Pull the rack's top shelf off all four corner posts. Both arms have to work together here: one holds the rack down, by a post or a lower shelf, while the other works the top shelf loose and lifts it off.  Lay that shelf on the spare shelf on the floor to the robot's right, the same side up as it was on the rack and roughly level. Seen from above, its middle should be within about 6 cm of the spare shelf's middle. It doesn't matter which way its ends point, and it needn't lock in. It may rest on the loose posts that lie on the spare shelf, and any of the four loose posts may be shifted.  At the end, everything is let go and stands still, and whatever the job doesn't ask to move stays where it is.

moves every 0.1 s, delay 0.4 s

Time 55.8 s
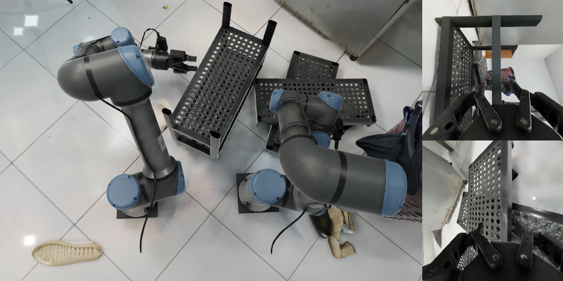C574 R619795358528578556504558418079 L497772408599500490500400500070

R487473482 L493473500
R487473482 L493472501
R492484488 L495483501
R496493495 L498493501
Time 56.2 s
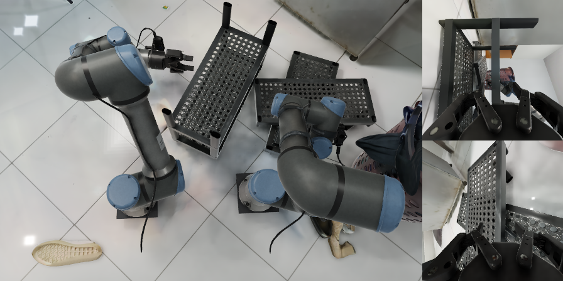C574 R618792352528578556504558418079 L494771408599500490500400500070

hold
hold
hold
hold
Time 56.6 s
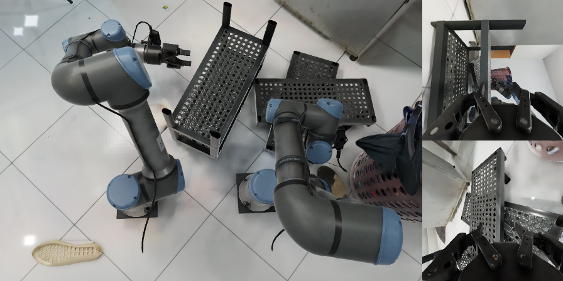C574 R614784347528578556504558419079 L492763408599500490500400500070

hold
hold
hold
hold
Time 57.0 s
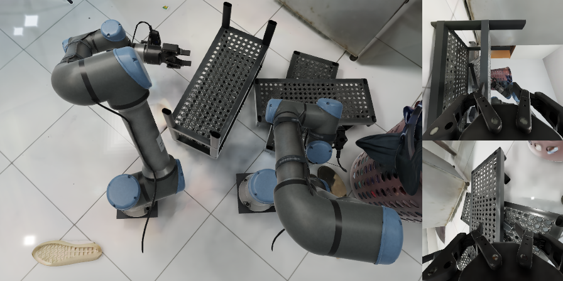C574 R614784347528578556504558418079 L492763408599500490500400500070

hold
hold
hold
hold
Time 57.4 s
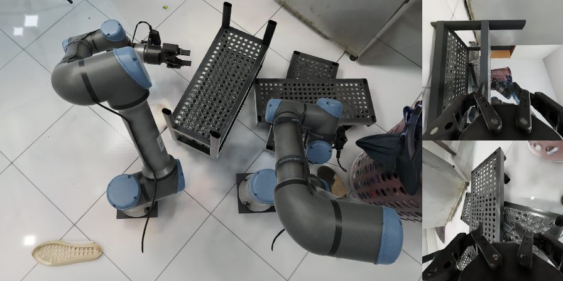C574 R614784347528578556504558418079 L492763408599500490500400500070

hold
hold
